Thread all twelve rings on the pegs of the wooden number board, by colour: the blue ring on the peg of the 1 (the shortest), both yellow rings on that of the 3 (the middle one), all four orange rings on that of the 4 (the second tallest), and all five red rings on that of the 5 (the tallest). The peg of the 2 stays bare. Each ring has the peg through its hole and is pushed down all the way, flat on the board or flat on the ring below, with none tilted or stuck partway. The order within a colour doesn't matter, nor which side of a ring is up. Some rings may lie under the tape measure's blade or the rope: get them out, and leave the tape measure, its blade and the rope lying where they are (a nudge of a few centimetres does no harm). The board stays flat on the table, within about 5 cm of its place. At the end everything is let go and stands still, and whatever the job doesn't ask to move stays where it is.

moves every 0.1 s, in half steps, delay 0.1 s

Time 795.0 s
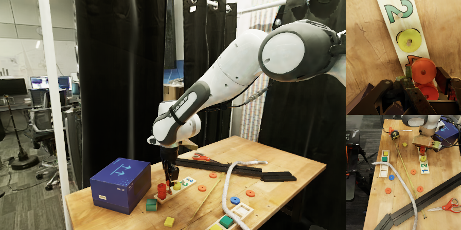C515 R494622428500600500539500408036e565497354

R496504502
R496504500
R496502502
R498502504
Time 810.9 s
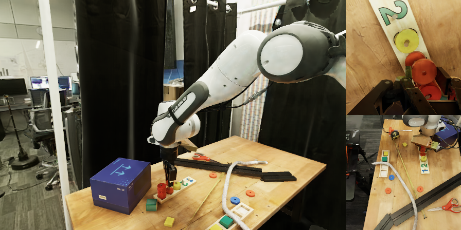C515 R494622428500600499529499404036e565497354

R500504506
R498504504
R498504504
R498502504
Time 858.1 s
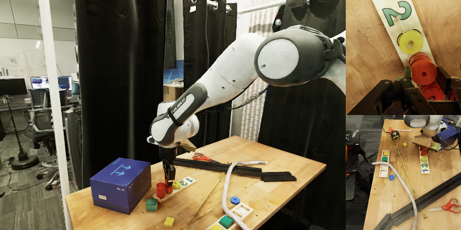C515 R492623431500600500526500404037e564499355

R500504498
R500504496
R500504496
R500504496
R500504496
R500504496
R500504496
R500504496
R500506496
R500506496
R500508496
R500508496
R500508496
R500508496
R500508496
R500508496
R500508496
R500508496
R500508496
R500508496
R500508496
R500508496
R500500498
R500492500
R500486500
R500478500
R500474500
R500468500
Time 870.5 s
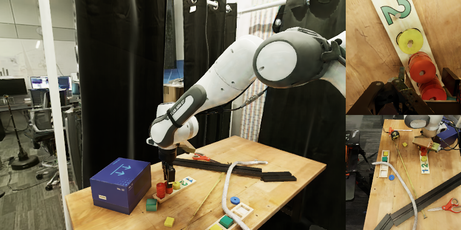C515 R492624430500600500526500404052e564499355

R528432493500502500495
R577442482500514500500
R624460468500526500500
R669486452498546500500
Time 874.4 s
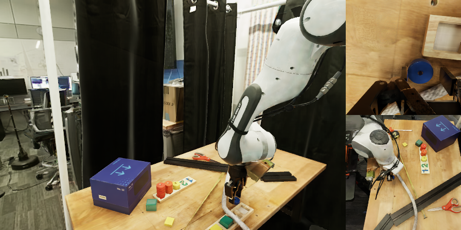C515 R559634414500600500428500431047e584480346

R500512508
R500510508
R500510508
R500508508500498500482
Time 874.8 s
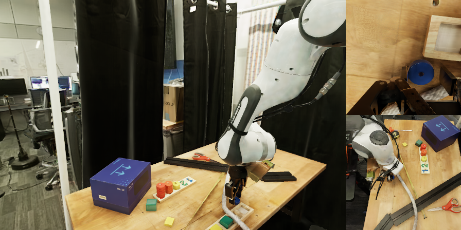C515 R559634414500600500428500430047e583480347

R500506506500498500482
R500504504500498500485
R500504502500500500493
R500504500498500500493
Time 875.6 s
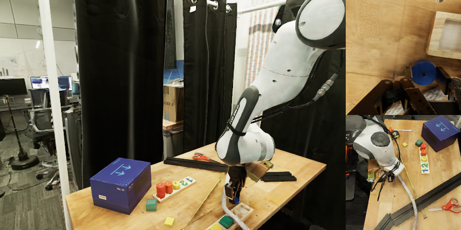C515 R559635416500600500429500429036e583481347

R500504496
R500504496
R500504496
R502492496
R502478496
R502446494498502500490
R502414494
R480400507498514500490
R459396520498526498490
R420420544498540498490
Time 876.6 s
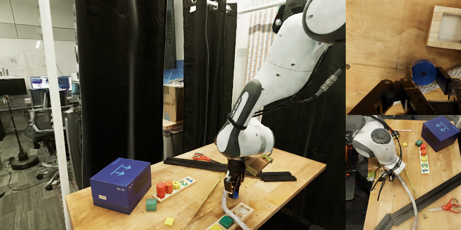C515 R558629418499600500427499432036e584479345

R395448567498550498490
R378474586498560496490
R371494602498566494490
R370508608496570492490
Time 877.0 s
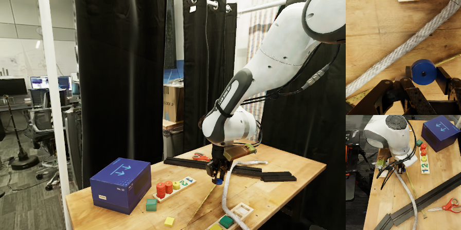C515 R542620427497600501413498451036e581480344

R368514612496572494490
R389522599498566494490
R408528585498560494490
R443532559498546494490
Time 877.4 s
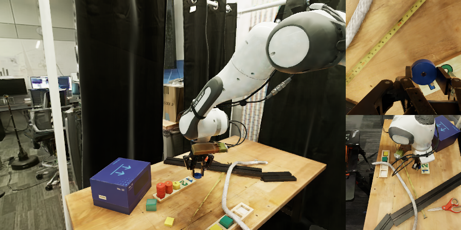C515 R523622441497600500402497482036e569492351

R468530538498534494490
R487518521498522494490
R497506512498514494490
R500494504498508494490
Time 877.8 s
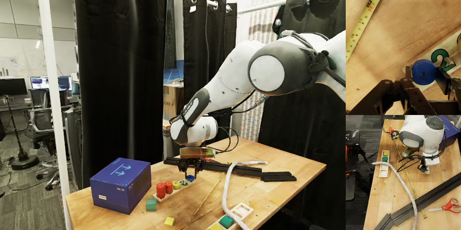C515 R517629447498600500400498497036e563501356

R502490500498506496490
R504490498498506496490
R504490498498506496490
R504490498498506496490
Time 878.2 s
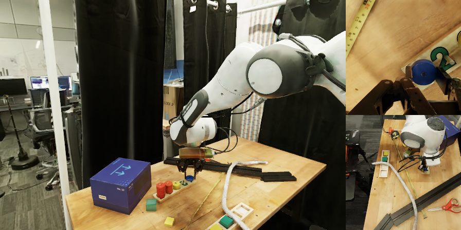C515 R516630448498600500400498498036e562502356

R504490498498506496490
R504490498498506494490
R504490496500504496490
R502490498
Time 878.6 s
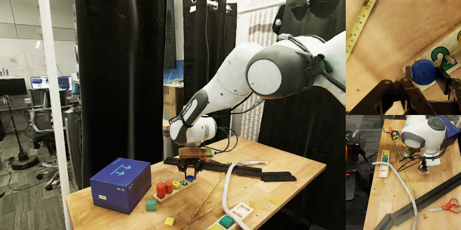C515 R517629448499600500400499500036e562502356

R500492498
R502494498
R502494498
R504494498
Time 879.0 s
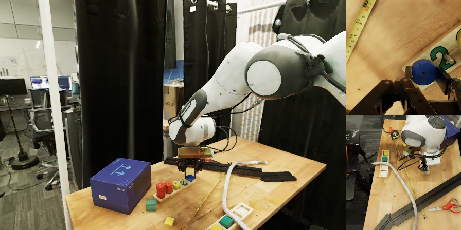C515 R517629448500600500400500501036e561502355

R502496498
R502496498
R502496496
R502496496
R502496496
R502496496
R502496496
R502498496
R502500496
R502500496
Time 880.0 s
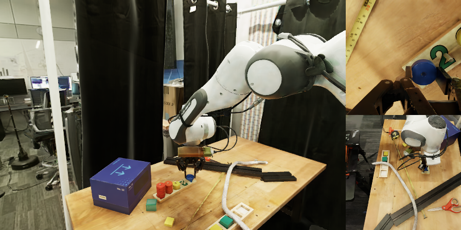C515 R517628448500600500400500501036e562502355

hold
hold
hold
hold
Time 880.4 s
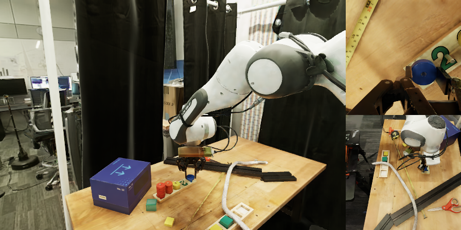C515 R517628447500600500400500500036e562501355

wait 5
R500502504
R500502504
R498504506
R496506506
R496506508
R498508510
R496508510
R494508510
R494510510
R495510512
R493510512
R493512512
R493512514
R495512516
R493512516
R491512516
R491514516
R493514518
R493514518
R491514518
R491514518
R491516518
R493514516
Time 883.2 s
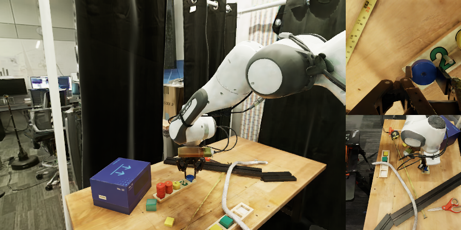C515 R516629448499600500400499500036e562502356

R495512512
R496508508
R498506502
hold
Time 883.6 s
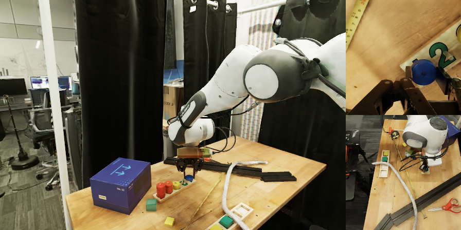C515 R516630449500600501400500500036e561504357

hold
R500496498
R500494498
R500496498
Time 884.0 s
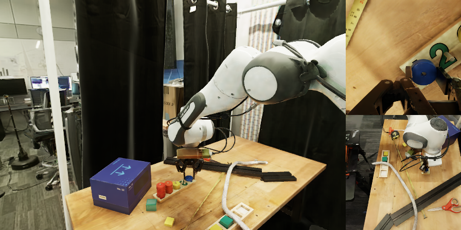C515 R516631450500600500400500500036e561505357

R500496496
R500496496
R500496496
R500496496
R500496496
R500496496
R500496496
R500496496
R500496496
R500498496
R502500496
R502500496
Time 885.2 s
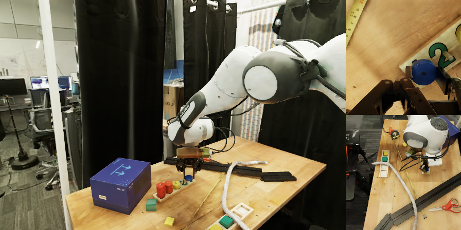C515 R515630450500600500400500500036e561504357

R502502496
hold
hold
hold
hold
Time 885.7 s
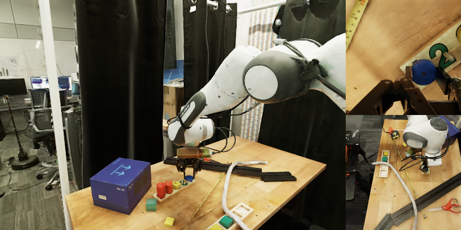C515 R516630449500600500400500501036e561504357

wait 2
R498504502
R498506504
R498510504
R498512504
R500512504
R500512504
R498510504500500500517
R498510506502498500517
R496510506502498500516
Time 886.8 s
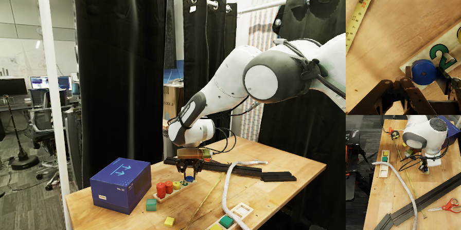C515 R516631449500600499400500501040e561504357

R498508506502498500508
R498508508
R498508508
R498508508
R498508508
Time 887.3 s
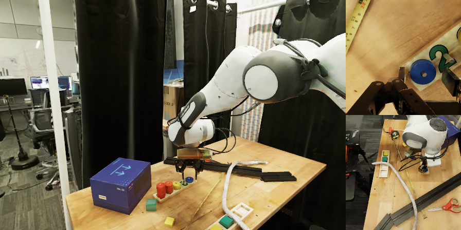C515 R516631448500600499400500501052e561504357

R498506506
R498502506
R498500504
R498496504
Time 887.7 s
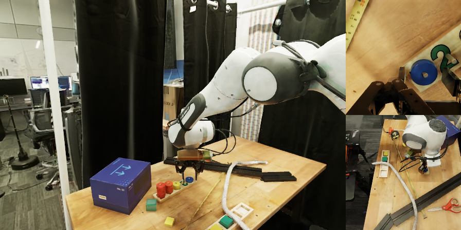C515 R516632449500600500400500500052e561505357

R498494504
R498482502
R500470500
R504432494498502498531
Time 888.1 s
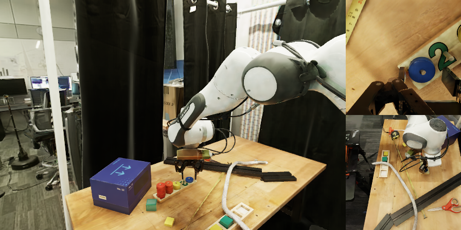C515 R515631450499600501400499500052e561504357

R511396487498502498531
R538364456496502498528
R564348423496502496518
R583368400494502496509
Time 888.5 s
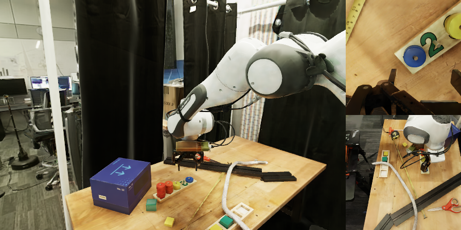C515 R515617451498600503400498500083e564498353

R590392386494502496500
R579426396492502496500
R569450411494502494500
R551468432494502494500
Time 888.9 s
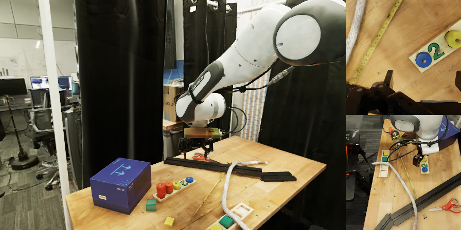C515 R523605442498600502400498499083e571486345

R541478448496504494500
R532486462498504494500
R528488469498504494500
R523490475498504494500
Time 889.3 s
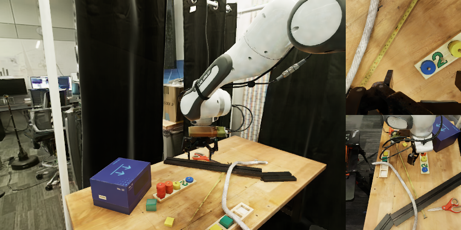C515 R526603437498600500400498499083e574482342

R521488479500504496500
R521488481500504496500
R521488481500504496500
R517488483
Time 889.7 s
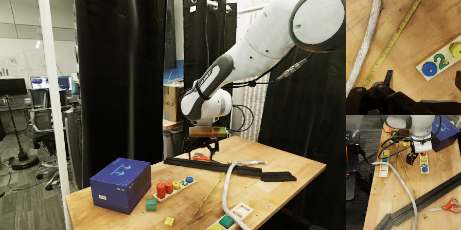C515 R527603436499600500400499499083e575481341

R511490489
R506494492
hold
hold
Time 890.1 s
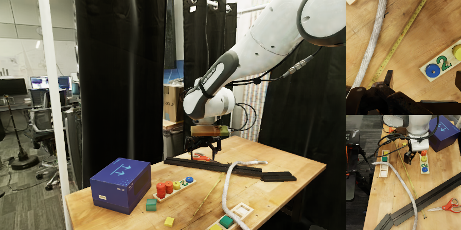C515 R528601434500600500400500501083e577479339

R500504504
R498504504
R498504504
R498504504
R498504504
R498502504
R498502504
R498502504
R498502504
R498502504
R498502504
R498502506
R498502504
R498500504
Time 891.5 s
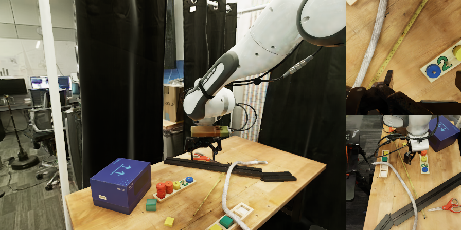C515 R529601434500600500400500500083e577479339

done
